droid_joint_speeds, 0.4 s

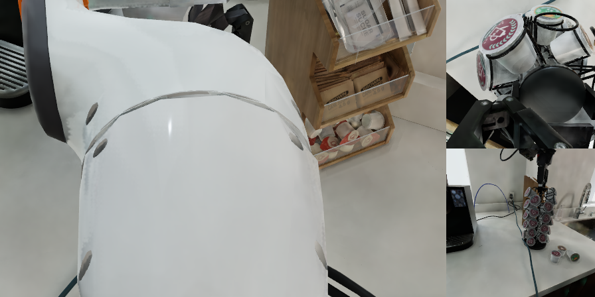R joints 6 9 6 -92 -1 101 159, 601 120 324, 0 0 -100, 53 -85 0, 67. Camera 116 17 898, 57 8 -82, 15 -99 1

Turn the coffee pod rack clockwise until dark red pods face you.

[0.00, 0.00, 0.00, -0.01, -0.01, 0.00, -0.02, 0.01]
